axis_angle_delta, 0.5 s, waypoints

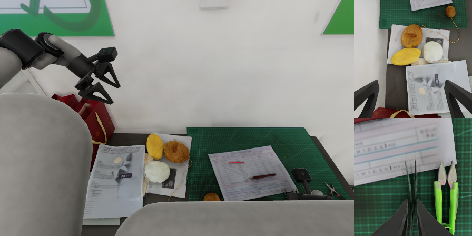R 282 -337 23, 39 -2 -92, -5 -100 1, 10. L 503 262 354, -2 -57 -82, -100 3 0, 79. Base. Camera 62 58 685, 70 1 -71, 0 -100 -2

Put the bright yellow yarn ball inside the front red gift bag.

right position: 0.0 -0.2 0.0; rotation: -0.77 -0.43 0.47 0.4; gripper: 2.1
left position: 0.0 0.0 0.0; gripper: 7.8
